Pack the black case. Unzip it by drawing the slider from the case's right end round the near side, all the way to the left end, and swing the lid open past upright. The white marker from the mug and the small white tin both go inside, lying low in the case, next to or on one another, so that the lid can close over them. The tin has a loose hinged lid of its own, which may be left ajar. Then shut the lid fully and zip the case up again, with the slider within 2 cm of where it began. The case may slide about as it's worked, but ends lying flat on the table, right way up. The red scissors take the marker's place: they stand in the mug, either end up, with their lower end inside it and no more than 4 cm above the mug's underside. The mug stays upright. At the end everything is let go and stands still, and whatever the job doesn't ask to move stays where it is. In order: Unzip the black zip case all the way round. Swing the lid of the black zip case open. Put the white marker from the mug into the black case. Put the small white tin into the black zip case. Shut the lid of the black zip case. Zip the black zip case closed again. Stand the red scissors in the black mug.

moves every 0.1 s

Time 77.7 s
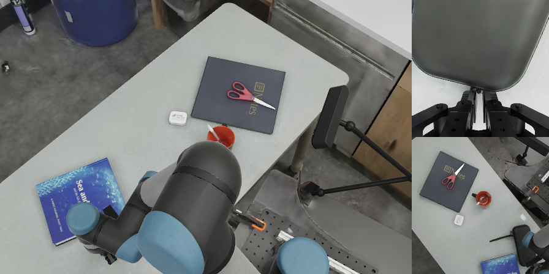C560 R430822338500600500563500422007

hold
hold
hold
hold
R499501503499504499494
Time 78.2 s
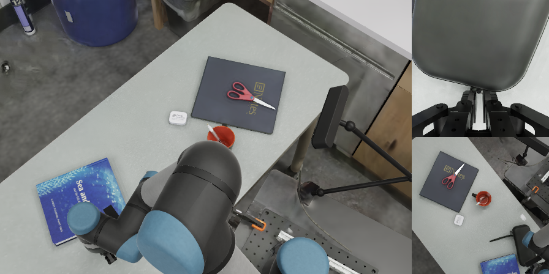C560 R430822338500600500562501421007

R498501506499508499494
R496501510500513500494
R496501511500514500494
R497501508500511500494
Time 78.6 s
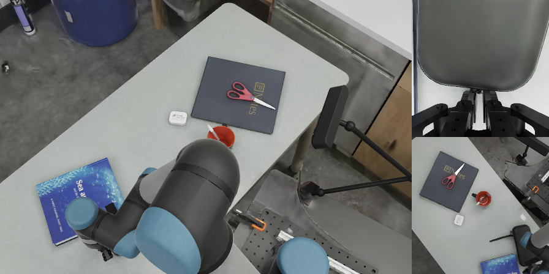C560 R429822342500600500550500413007

R498501508499506500494
R498501507
R498501508
R498501506
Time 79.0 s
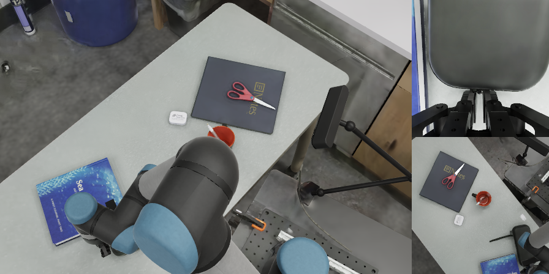C560 R428822344499600500547500412007

R498501506
R498501507
R499501506
R499501505
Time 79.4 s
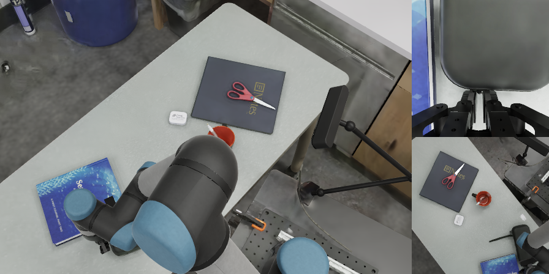C560 R427822346500600500547500412007

R499501504
R499501504500501499494
R499501504
R499501504
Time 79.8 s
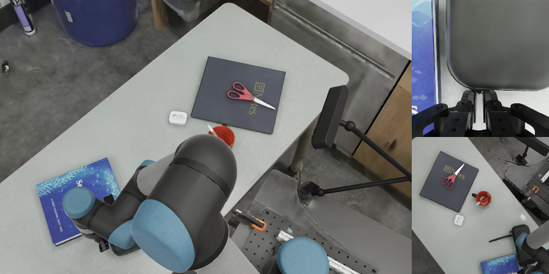C560 R427822348500600500546500411007

R499501504
R500501503
R500501503500501500494
R500501502500502500494
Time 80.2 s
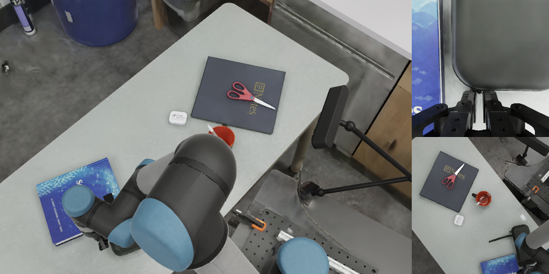C560 R426822349500600500545500411007

R500501503500503500494
R500501503
R500501504500502500494
R501502503500502500494
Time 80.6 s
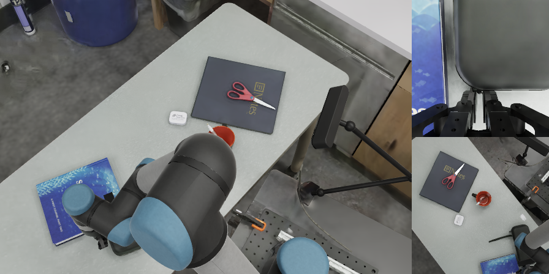C560 R426822350500600500543500410007

R501501503500503500494
R501501503
R501502503500502499494
R501502503500502499494
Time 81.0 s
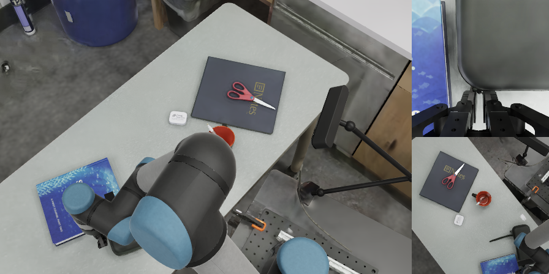C560 R426822351500600500541500409007

R501501503500503500494
R501501503
R501501502
R502501501
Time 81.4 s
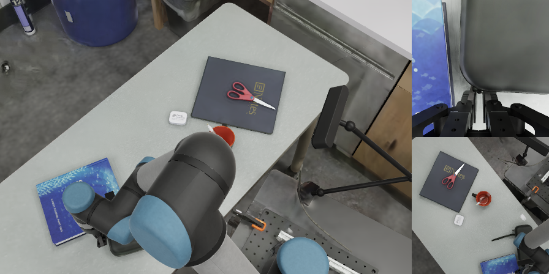C560 R425822351499600500539501408007

R502501501
R502501501
R502501500
R502501500
R502501500
R502501500
R502501500
R502501500
R502501500
R502501500
R502500500499500501494
R501499500498500503494
R501498500496500509494
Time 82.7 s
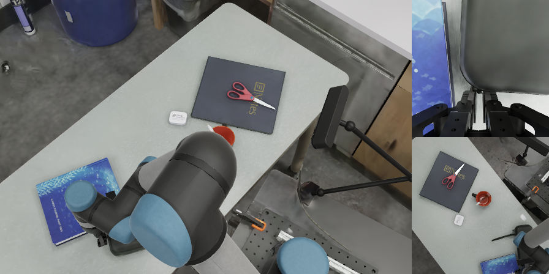C560 R425822351497600499539500408007

R500498499494500514494
R500497499492500518493
R500497499492500518493
R500497500495500511493
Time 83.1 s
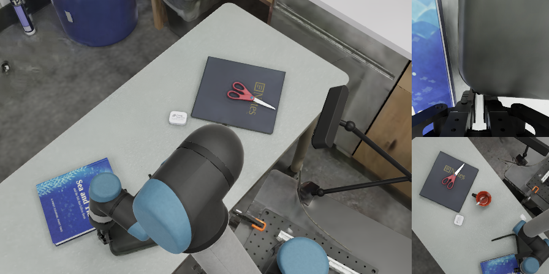C560 R425821351476597490539500408007

R501498500498500504493
hold
hold
R499499500500500501514
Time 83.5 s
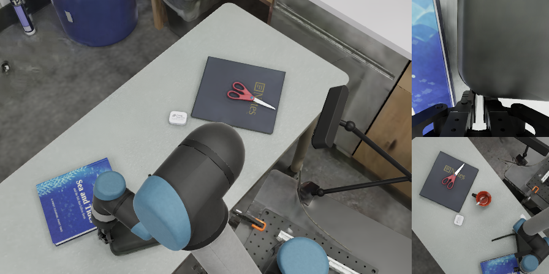C560 R425821351475596489539499408007

R499499500500500501508
R499499500500500501508
hold
hold
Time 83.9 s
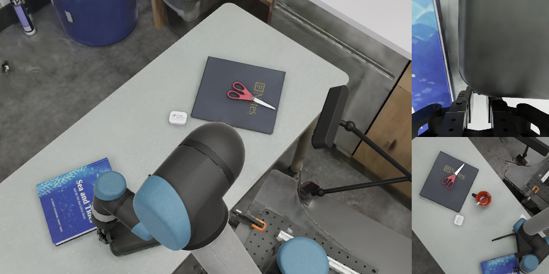C560 R425821351474596489539500408015

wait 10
R498495499
R495489497
R493487497
R494486498
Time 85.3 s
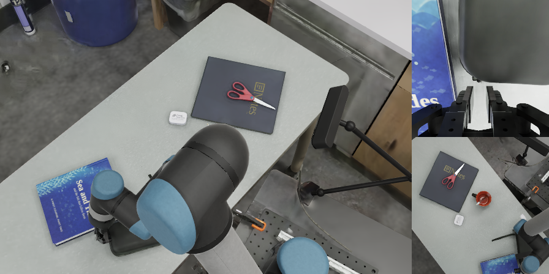C560 R424817350474596489539500408015

R497485499
R498483499
R498483499
R498483499
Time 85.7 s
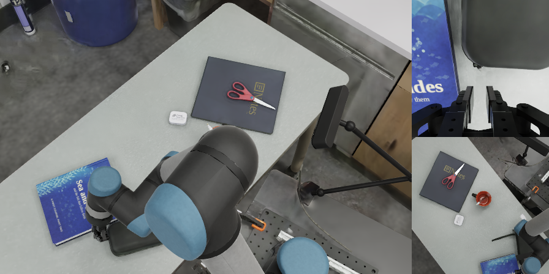C560 R423812350474596489539500408015

R498484500
R501485499501497499540
R504486498501495499540
R505487497501494500540
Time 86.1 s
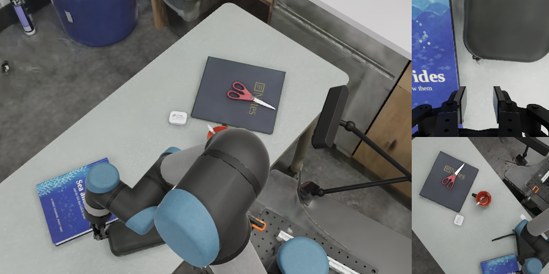C560 R424806349475596489542500409035

R507489496500491500540
R510491495501487500540
R509494496501489499528
R510496496501490499516
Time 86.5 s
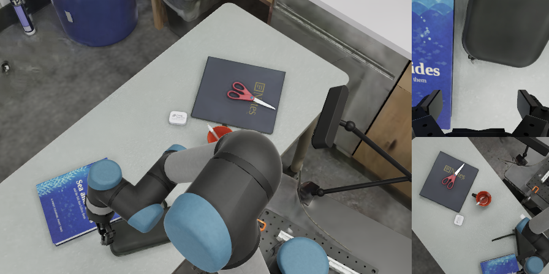C560 R427803348477596486554501416078

R511496496500489499500
R512495496500489500500
R512496495500489500500
R514497494500490499500
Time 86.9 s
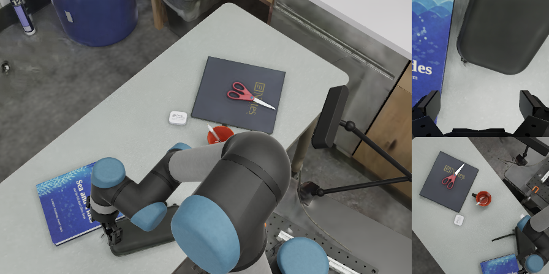C560 R431802346479596484564501424080

R514498494501489499500
R515498495501486499500
R515499495501482500500
R512499496500486499500
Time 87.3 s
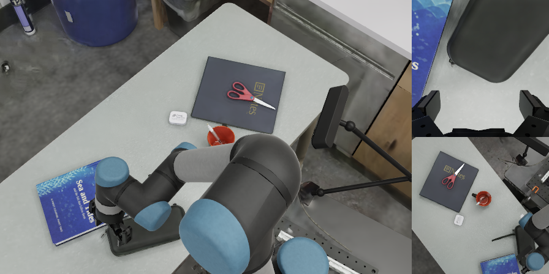C560 R436801345483597481578502437080

R512500495500487499500
R513500495501487499500
R512499496501486500500
R513500496501486500500
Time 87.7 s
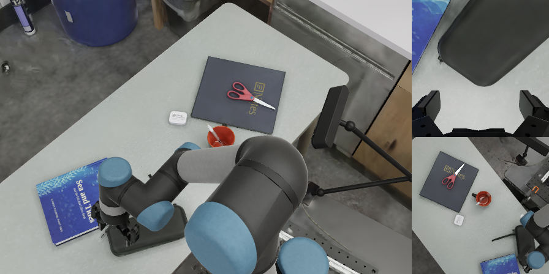C560 R440800343486597479587502450080

R514500495500486499500
R514501495501486499500
R514501495501486499500
R515502495501484499500
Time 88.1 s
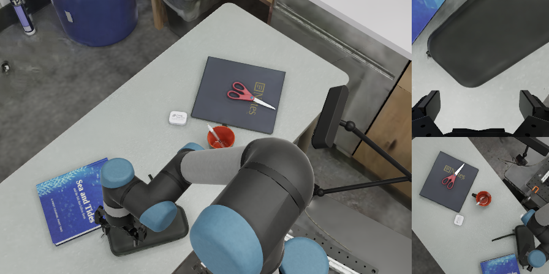C560 R445801341490597478594502467080

R514502495500486499500
R513503495500485499500
R514504495501484499500
R512503496501486499500
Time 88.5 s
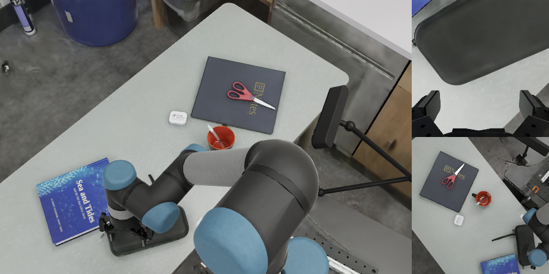C560 R450801340495597478599501486080

R512504496501489499500
R512506495500490500500
R515508494501487500500
R511506496500490500500
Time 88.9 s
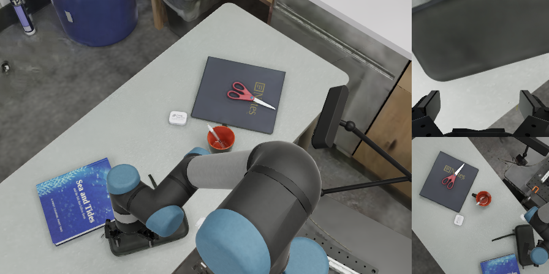C560 R454803338498597478600502500080

R510507497501491499500
R510509496500491499500
R513512495501489499500
R513512495500489499500
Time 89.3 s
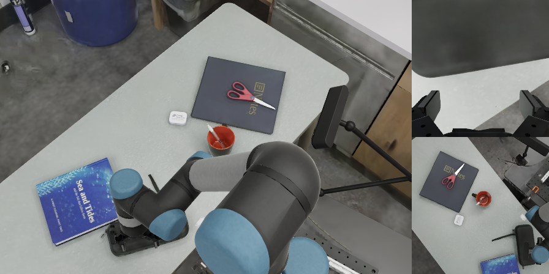C560 R458806337501598478599501512080

R512514496501489499500
R511515496500489499500
R510515496501489499500
R509514496500490499500
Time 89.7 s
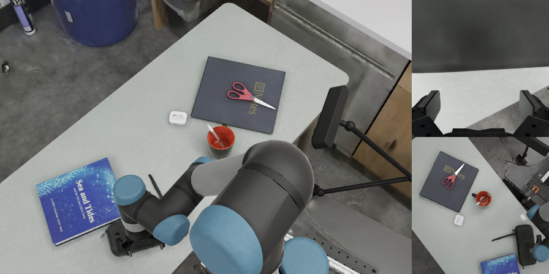C560 R461811336504598480597501525080

R506510497500493499500
R504510498500497499500
R503511499
R503513499
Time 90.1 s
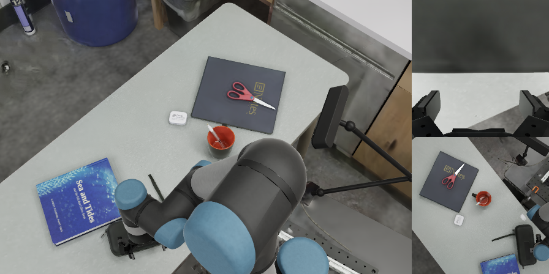C560 R462814335505598480596500529080

R503512499
R502511499
R502511499
R502509499
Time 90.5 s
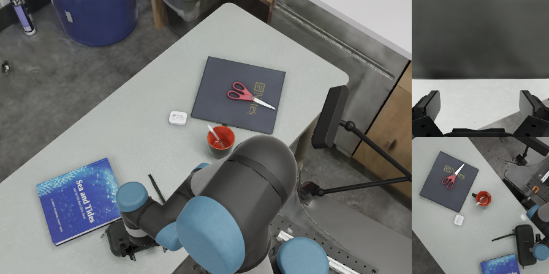C560 R463817335505598480596500529080

R502508499
R502507499
R502508499
R502507499
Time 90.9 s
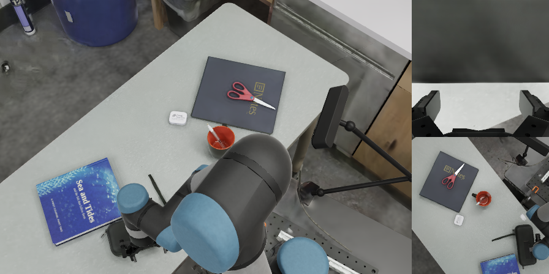C560 R463819335505598480596500529080

R502507499
R501506500
R501506499
R501505500
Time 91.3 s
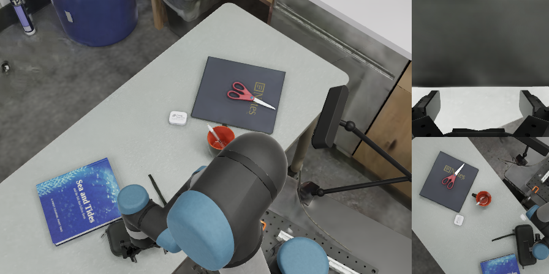C560 R463821335506598480596500529080

R501505500
R501505500
R501505499
R501505499
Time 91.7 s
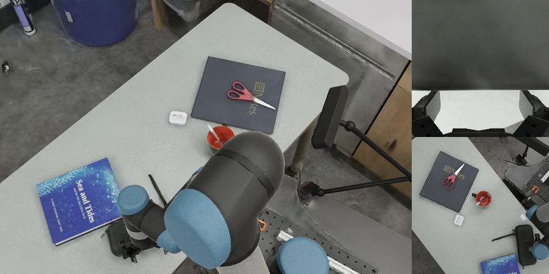C560 R463822335505598480596500529080

R502505499
R502505499
R502505499
R501505500
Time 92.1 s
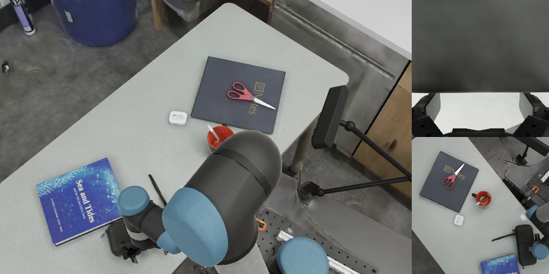C560 R463823335505598480596500529080

R501505500
R501504500
R501503500
R501502500
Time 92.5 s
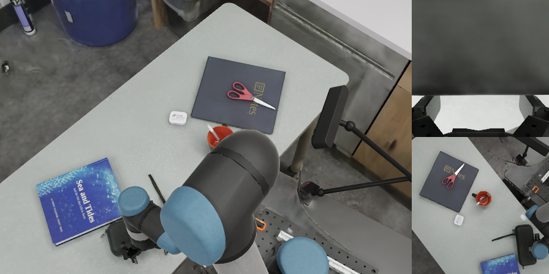C560 R463823335506598480596500529080

R501502500
hold
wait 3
R500500503
R500500506500499500500
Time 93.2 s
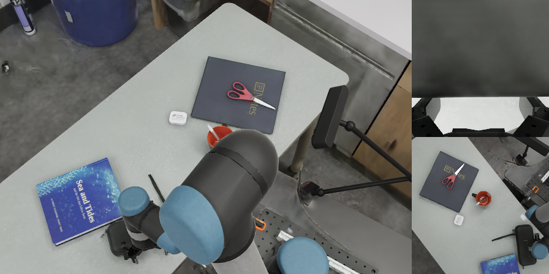C560 R463824335506598480596500529080

R501500509500496500500
R501500510500493500500
R502500511500492500500
R501500511500492500500
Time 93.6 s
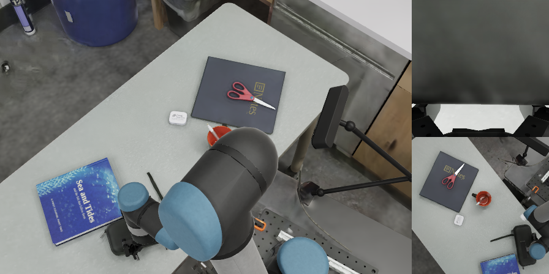C560 R464824339508598481593500537080

R501499510500492500500
R501499510500492500500
R503499509500492500500
R505500508500492500500
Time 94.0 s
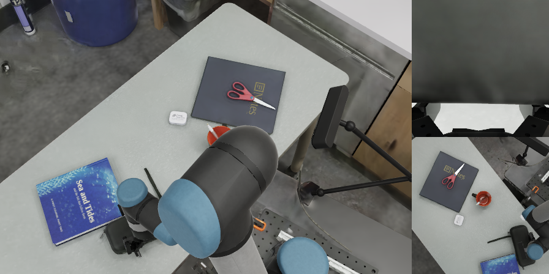C560 R464824342510598482589500546080

R507500507500491500500
R507499507500492500500
R507499507500492500500
R507499507500492500500
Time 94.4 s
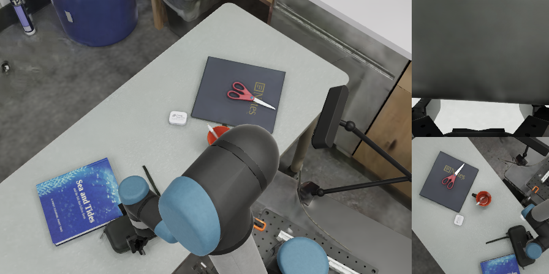C560 R467824344512598483583500555080

R507499507500491500500
R507499506500492500500
R504499504500495500500
R504499504500496500500
